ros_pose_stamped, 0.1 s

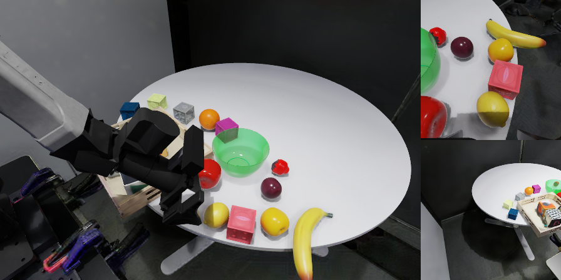R 303 -221 61, 53 -53 -66, -71 -70 0, 74. Camera 126 -430 484, 55 52 -65, 68 -73 0
pose: {position: {x: 0.3027, y: -0.2210, z: 0.0610}, orientation: {x: 0.840, y: -0.352, z: 0.382, w: 0.157}}
gripper: {position: 0.0740}

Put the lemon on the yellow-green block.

pose: {position: {x: 0.3062, y: -0.2297, z: 0.0642}, orientation: {x: 0.836, y: -0.359, z: 0.385, w: 0.157}}
